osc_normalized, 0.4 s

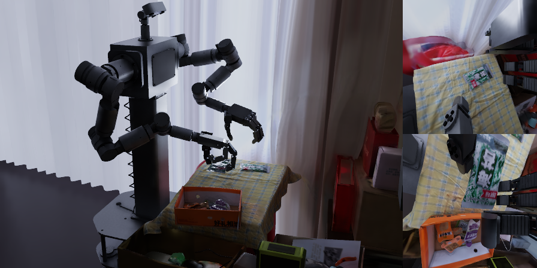R 382 -111 135, -2 3 -100, -95 30 2, 66, tips -58 -54 144, -78 -132 144, -52 -146 140, -6 -90 63. L 417 176 164, -10 -2 -99, 97 24 -10, 96, tips -59 61 142, -81 168 130, -59 195 128, -11 105 32. Camera 907 -1738 897, -32 88 -34, 94 35 0

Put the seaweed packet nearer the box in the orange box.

[-0.003, -0.603, -0.012, -0.052, 0.049, 0.115, 0.02, 0.000, 0.000, 0.000, 0.000, 0.000, 0.000, 0.000, 0.000, 0.000, 0.000, 0.000, 0.000, 0.000, 0.000, 0.000, 0.000, 0.000, 0.000, -0.52, 0.000, 0.000, 0.000, 0.000, 0.000, 0.000, 0.000, 0.000, 0.000, 0.000, 0.000, 0.000]
